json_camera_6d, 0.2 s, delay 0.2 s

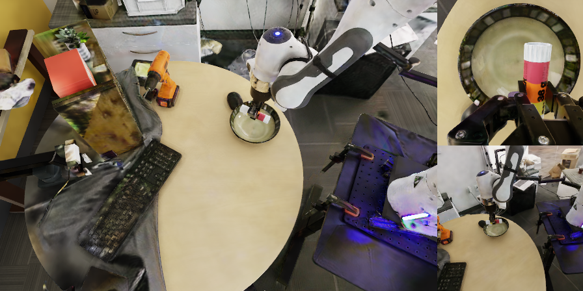R 136 -118 949, -3 47 88, -48 77 -42, 28. Camera 915, 0 -46 -89
{"arm": {"position": [0.136, -0.118, 0.949], "rotation": [0.878, 0.436, -0.199, -0.478, 0.769, -0.423], "gripper": 0.028}}

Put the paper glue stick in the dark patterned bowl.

{"arm": {"position": [0.140, -0.123, 0.951], "rotation": [0.891, 0.404, -0.209, -0.455, 0.792, -0.407], "gripper": 0.000}}
